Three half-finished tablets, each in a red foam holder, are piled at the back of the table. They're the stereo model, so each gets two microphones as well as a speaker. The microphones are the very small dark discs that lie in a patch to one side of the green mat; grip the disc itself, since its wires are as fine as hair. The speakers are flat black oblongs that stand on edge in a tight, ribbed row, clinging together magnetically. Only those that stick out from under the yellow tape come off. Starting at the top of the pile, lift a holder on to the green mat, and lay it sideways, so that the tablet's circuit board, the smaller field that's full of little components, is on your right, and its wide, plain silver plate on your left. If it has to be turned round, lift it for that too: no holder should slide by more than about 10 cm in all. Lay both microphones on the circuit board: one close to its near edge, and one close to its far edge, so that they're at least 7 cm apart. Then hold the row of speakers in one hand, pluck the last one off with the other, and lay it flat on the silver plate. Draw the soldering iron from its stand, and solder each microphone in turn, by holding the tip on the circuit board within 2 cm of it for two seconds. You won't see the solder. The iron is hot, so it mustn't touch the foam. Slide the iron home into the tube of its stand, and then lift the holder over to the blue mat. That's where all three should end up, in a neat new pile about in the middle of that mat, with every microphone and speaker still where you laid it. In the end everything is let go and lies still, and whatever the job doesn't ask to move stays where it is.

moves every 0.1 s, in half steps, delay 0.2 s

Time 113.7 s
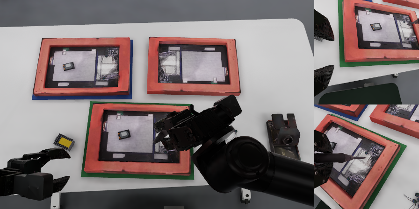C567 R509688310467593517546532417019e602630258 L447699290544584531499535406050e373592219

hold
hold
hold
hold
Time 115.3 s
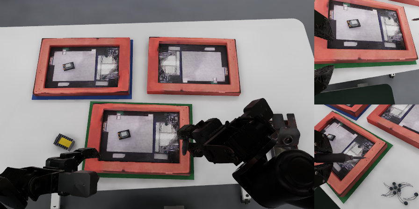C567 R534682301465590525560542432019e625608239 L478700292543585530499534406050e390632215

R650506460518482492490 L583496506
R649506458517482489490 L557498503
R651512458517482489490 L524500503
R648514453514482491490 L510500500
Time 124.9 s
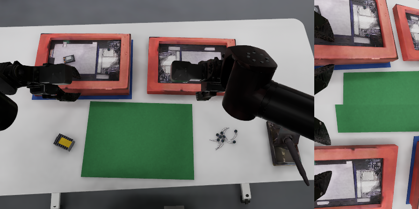C567 R537700358486593534501465594054e596610276 L445704355542585532503534406052e404634251

hold
hold
hold
hold
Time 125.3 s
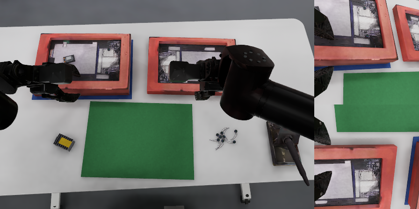C567 R537700358486593534501465594054e595611277 L446704355542585532503533406053e403633250

hold
R500520502 L500476498
R498542502 L500452498
R498556498 L497452469504526501500
R497556493 L498468436504548501500
R499538496 L488492415502558502500
R499524496 L492508408500560502500
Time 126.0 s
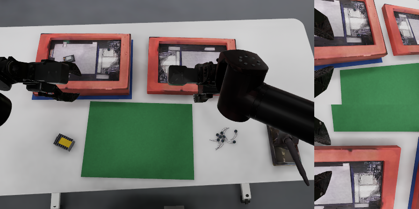C567 R537708359486593535501465594054e593613277 L447696349547584525486535407053e400631249

R498510498502500500460 L490512408501560504494
R498506498500500500460 L492508410501562504494
R498504498500500500460 L493508410502562502493
R502502500500500500466 L495506415502562502495
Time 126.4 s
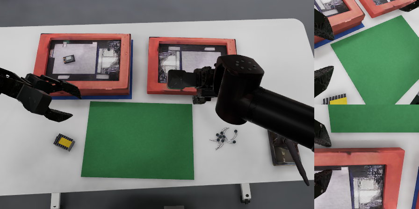C567 R536711358486593535501465594035e592615277 L447697328552585502446535424049e397628249

R502502498500500500466 L499508412502562502495
R502502498500500500466 L501506414502562502500
L499506422500554502500
L501506433500548500500
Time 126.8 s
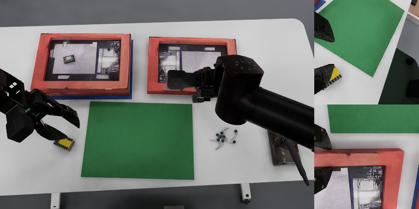C567 R536711358486593535501465594035e592615277 L446699310547586480417535457044e399627253

L498504452502534500500
L499504469502522502500
L499500485500512502500e496486507
L499498496e496486507
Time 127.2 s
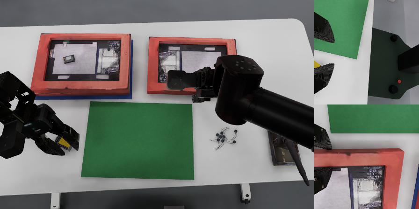C567 R536711358486593535501465594035e592615277 L447700299540586469408535481043e401626256

L491498502
L494500501
L496500501
L496500501
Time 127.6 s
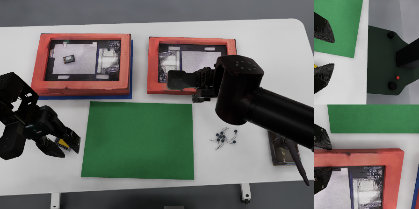C567 R536711358486593535501465594035e592615276 L447699298539586468408535482043e401625257

hold
hold
hold
hold
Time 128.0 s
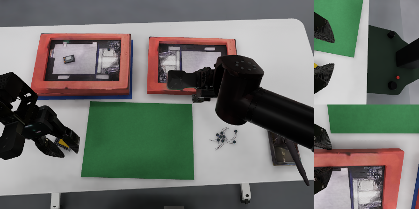C567 R537711358486593534501465594035e593614276 L447699298539586468408534482043e401625257

R501476496500498500490
R499452494
R496420472502478500490
R490400453504460501490
R496416438504450501490
R498440438504448501490 Le493488503
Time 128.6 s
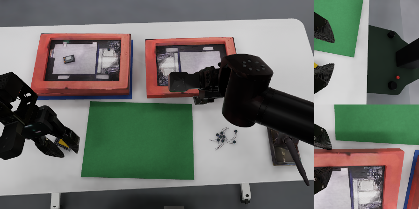C567 R535698348480593530483466593035e602608273 L447699298539586468408534482043e400624257

R498458438502448500490 Le493486503
R497462442502450500490e545480465 L496500501
R493464447502450500490e533486471
R486466452503450503490
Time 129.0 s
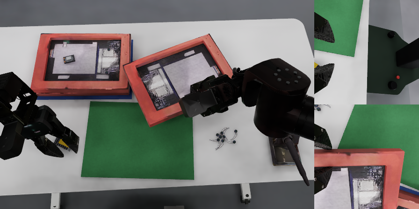C567 R534692333470593520449467579035e612601267 L446699299538587468408534482043e400623257

R480464461503450503490
R482468461504450501490
R480474463504450501490
R475476464502448500490
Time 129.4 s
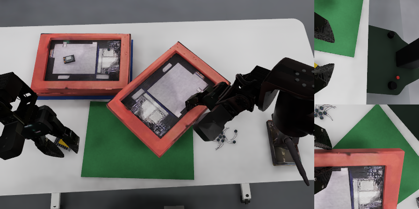C567 R531687322464593508424466555035e614599265 L447699298539586468408534482043e400623257

R468480468502448500490
R462482469502448500490
R456492470502448500490
R451500471502448500490e448516540
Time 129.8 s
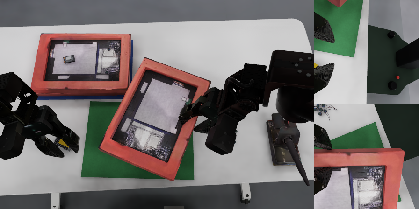C567 R526685315463593495410466527035e611598269 L447699298539586468408534482043e400623257

R445530471502450502490e435530543
R437552471501452504490
R446574478502464502490
R459590483500476502490
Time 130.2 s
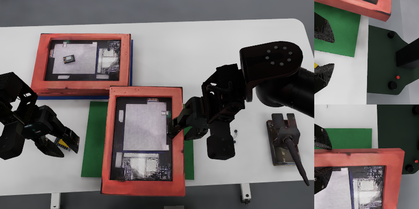C567 R518692308467593484406466493035e600602276 L447699298539586468408534482043e400623257

R478578487498488502490 L525500497
R485554493498494502490 L550498495
R488526497 L580494491e499504496
R492512500 L597494489e506508499
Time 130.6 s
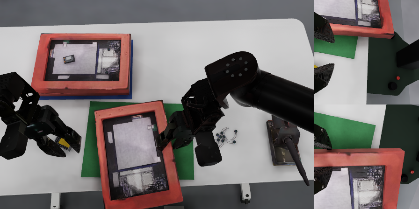C567 R514708306469593480408465482035e590609280 L451699298538587468408534481043e400624257

R492504500 L576494488
R492504500 L556496490
R492500500500500500520 L524500495
R492500500500500500520 L511500496
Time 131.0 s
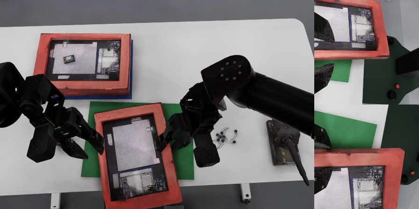C567 R513710305469593479408465482035e588610280 L466698297539587468408534481043e401625257

R492500500500500500518
R498500502500500500509
Re501508496
hold
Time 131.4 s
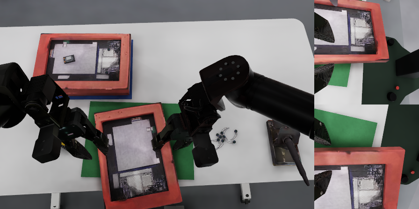C567 R513711305469593479408465482054e587611280 L467698297539587468408534481043e401625257

R493494503
R495494505
R497496505
R497496505
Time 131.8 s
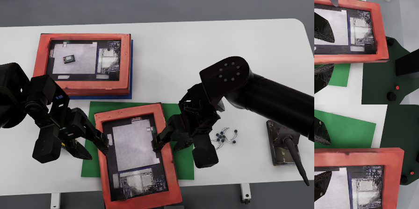C567 R513711305469593479408465482054e587612280 L467698297539587468408534482043e402625257

hold
hold
hold
hold
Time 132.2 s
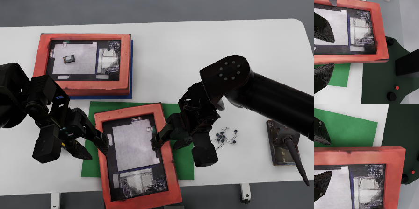C567 R512710306469593479408465482054e588611280 L467698297539587468408534482043e402626257

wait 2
R502478500 L500522500500498498500
R502454500 L502542500
R531452509501522494495 L500552498
R564464516503544488495 L502546500
R592486510500556484490 L500532500
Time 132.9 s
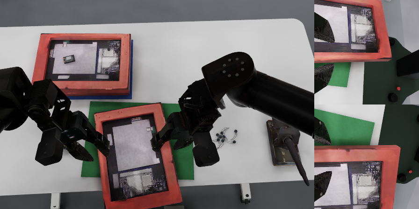C567 R516703306470594483405468492053e595609277 L467706297539586468408535481043e404628257

R595498507498558483493 L500518500
R595504505498558483489 L500506502502498500460
R593502506498560481492 L500502502502498500460
R593502505498560481489e552504442 L498498502500500500466
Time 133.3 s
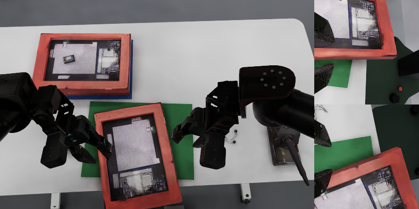C567 R534703310478597494407481532042e609607267 L468710296539586469408535481028e406630258

R591502504498558483493e545506447 L500498502500500500479
R591506504498560483490 L500498502500500500479
R591506506498560483492 L500498502500500500479
R579504503497552485491
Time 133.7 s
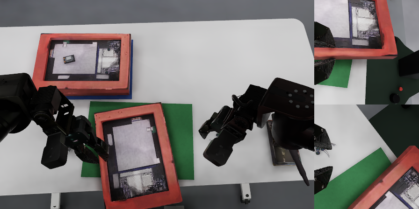C567 R551704312488599499424492565033e617607259 L467710296539587469408535481022e406630257

R571502504499544485494
R549500503500532490495
R533500501499522494500
R515500499498510498500
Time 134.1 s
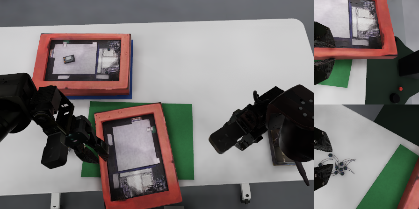C567 R565704313499600501448498585025e620606255 L467710296539587469408534481022e406630258

R504500499
hold
hold
R502520500 L502476498500494500490
